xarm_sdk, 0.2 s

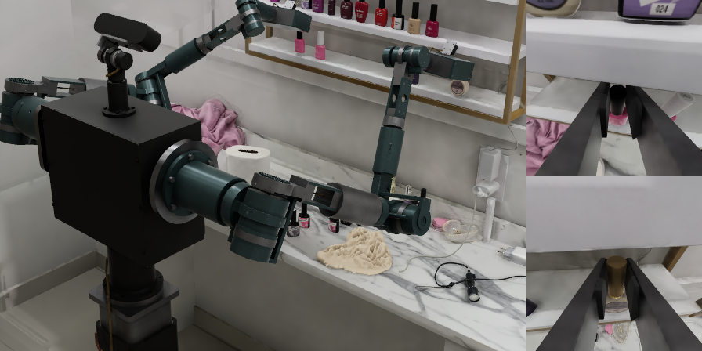R 811 -340 466, 95 -8 -29, -9 -100 -1, 15. L 809 166 474, 90 13 -41, 15 -99 1, 15. Base. Head 0 37. Camera -889 -1242 1061, 67 61 -43, 67 -74 0
right.set_servo_cartesian([810.6, -340.2, 465.9, -178.1, -73.4, -6.9])
right.set_gripper_position(158)
left.set_servo_cartesian([808.6, 166.3, 474.3, 179.0, -66.0, 9.4])
left.set_gripper_position(154)
base.move(0.0, 0.0, 0.0)
head.move(0.0, 37.2)

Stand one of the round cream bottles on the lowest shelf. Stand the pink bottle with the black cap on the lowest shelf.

right.set_servo_cartesian([813.4, -340.3, 465.1, -177.8, -73.5, -7.2])
right.set_gripper_position(0)
left.set_servo_cartesian([811.3, 166.6, 472.2, 179.1, -66.0, 9.2])
left.set_gripper_position(0)
base.move(-0.1, 0.0, 0.0)
